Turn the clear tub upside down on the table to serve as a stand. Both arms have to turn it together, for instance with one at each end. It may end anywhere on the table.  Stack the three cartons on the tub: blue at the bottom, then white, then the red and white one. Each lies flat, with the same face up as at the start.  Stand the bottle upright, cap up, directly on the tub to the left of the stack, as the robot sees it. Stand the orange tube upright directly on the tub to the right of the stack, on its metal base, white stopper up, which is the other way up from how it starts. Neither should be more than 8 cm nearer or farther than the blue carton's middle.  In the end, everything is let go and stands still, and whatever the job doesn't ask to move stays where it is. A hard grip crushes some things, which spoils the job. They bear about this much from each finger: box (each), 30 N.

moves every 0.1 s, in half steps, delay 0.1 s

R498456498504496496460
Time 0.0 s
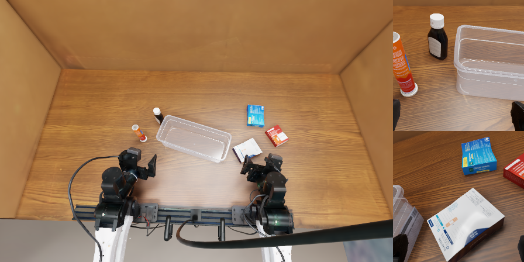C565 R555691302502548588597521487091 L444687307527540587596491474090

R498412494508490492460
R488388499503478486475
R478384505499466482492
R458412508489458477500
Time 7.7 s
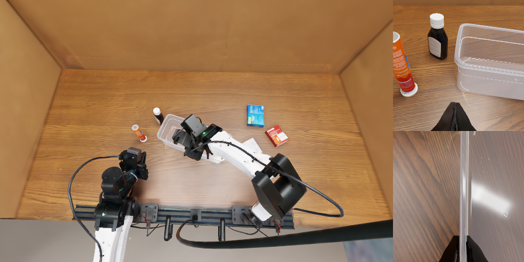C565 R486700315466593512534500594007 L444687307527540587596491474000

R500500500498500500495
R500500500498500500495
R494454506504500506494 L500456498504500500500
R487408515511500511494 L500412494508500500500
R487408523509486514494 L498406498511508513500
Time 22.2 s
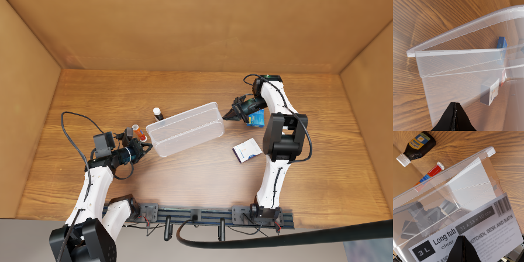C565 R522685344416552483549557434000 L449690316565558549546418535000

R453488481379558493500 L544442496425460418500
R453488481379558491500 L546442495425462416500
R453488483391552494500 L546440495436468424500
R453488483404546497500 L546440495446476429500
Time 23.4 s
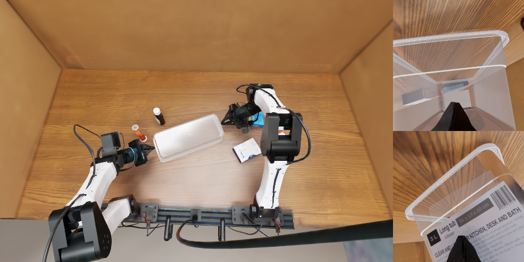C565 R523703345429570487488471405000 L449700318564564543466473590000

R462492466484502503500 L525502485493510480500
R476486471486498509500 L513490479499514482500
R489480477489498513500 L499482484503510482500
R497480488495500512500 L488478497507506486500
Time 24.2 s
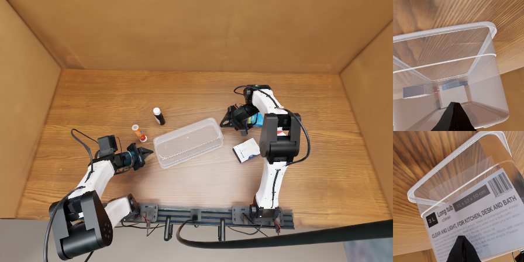C565 R521702343428568484486464408000 L447702314568561541462481591000

R524500505 L479488515506496500500
R526504503 L479488515504494500500
R524504503498504502500 L479490515504494500500
R522504503 L481490513504494500500
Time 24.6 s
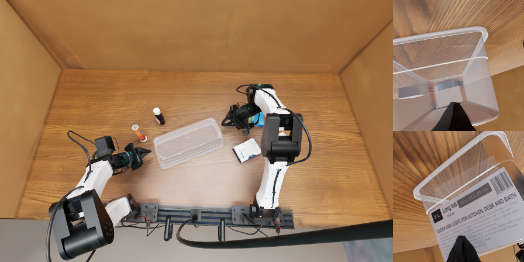C565 R523701344428568486485464408000 L444702315566560544459480589000

R518504501 L485490513
R514504499 L491490511
R512504497 L493490510
R512504497 L495490510
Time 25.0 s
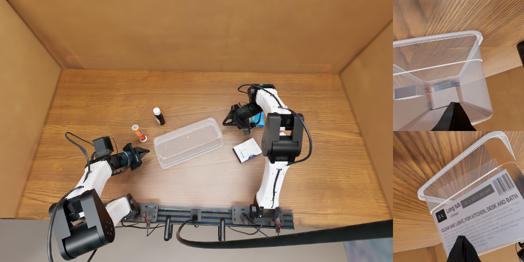C565 R524701344428568486484464408000 L443702315566560546457480588000

R510504497 L495490510
R506502500 L495490510
L495490510
L495490510
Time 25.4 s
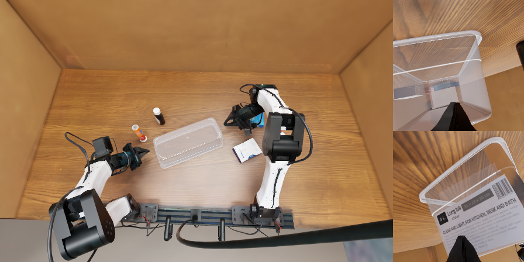C565 R526702344427567486484463408000 L443702316566560546457480588000

L496492506
L500496502
hold
hold
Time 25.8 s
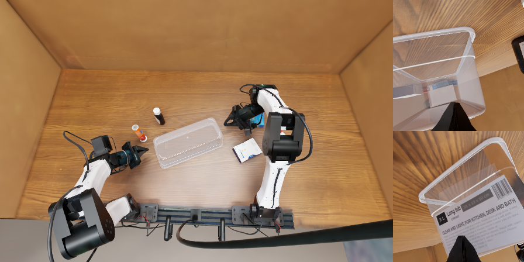C565 R526702344427567486484463408000 L442700317566559547457479588000

hold
R500464502512502499540 L500474502514500505500
R500428504522502499540 L498448504531500512500
R501398510534494498540 L499422512533504520500
R501376518544488498540 L499416516523508523500
R505394518548480493540 L497436514522512529500
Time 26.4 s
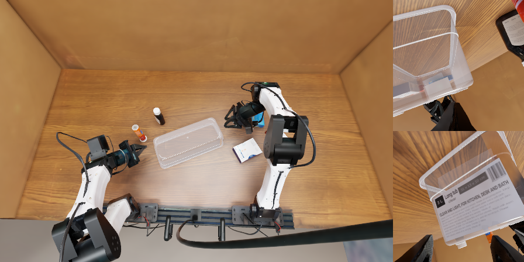C565 R526692346427568491485472405068 L442690318563557554460465584000

R509420512549476487521 L497454510528516536500
R530444506547478481506 L498474500528520540500
R551452509547480477500 L498478498529522544500
R555454515551478475500 L496476500531522544500
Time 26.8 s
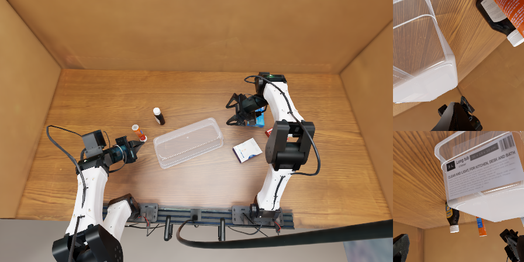C565 R529684348430572498494492400088 L442683318558559556474448582000

R551454515555474473500 L494474500531522546500
R543458514554470471500 L492476498531522546500
R541458516554468469500 L492476498531524546500
R542480506546468469500 L490476499531524546500
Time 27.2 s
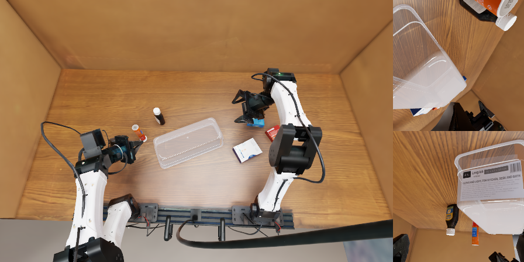C565 R535682350437578506507513401088 L441679317553562558495434575000

R544500492536466468500 L490474499529524546500
R543502490534466468500 L490474499529524548500
R546500493536466466500 L490474499531526548500
R548492501540466466500 L490474497529526548500
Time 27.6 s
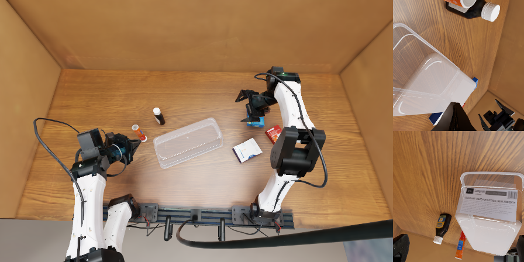C565 R541683351445583509524526407088 L441675317548564560517426565000

R548486501540466466500 L488474497529526548500
R548486501538466464500 L488474497529526548500
R548490501538466464500 L488474497527526551500
R548494503536466462500 L488474497527524551500
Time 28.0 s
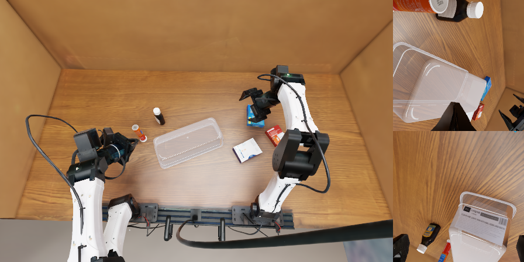C565 R546683353453587516540537416088 L439672315543565562538424553000

R550494501534466462500 L486474499527524551500
R550494501534468460500 L486474497525524551500
R550494501532468458500 L486474497525526551500
R550494501530468458500 L486474497525526551500
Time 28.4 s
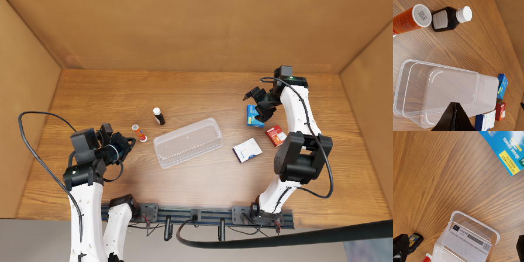C565 R554684356465590525560543433089 L438668314537566565562430536000

R550496501530468456500 L486474495525526551500
R550498501528468456500 L486474495523524551500
R550498499527468454500 L486472495523524551500
R548500501525468454500 L486472495523524551500
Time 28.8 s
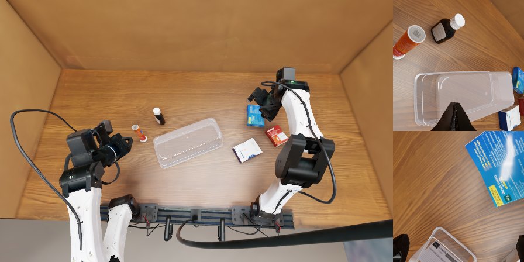C565 R560686358476591533577539450089 L436663313531566569579442520000

R548500499523468453500 L484474495521524551500
R548504499523470453500 L486474495521526553500
R548504499521470453500 L486472495521526553500
R536508498519468451500 L486472495519524553500
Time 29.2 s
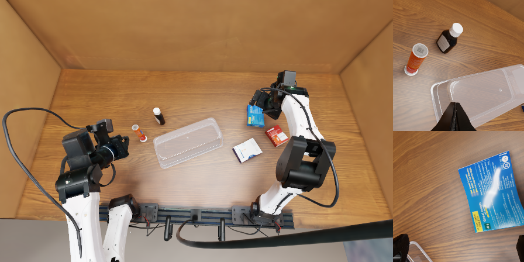C565 R565689361486590541590529467089 L434660312525565571592460504000

R524510499519468449500 L486472495519524553500
R512514497517466449500 L486472495519524553500
R504514496517468449500 L484472493519522553500
R498530492508474460500 L486472493517520549500
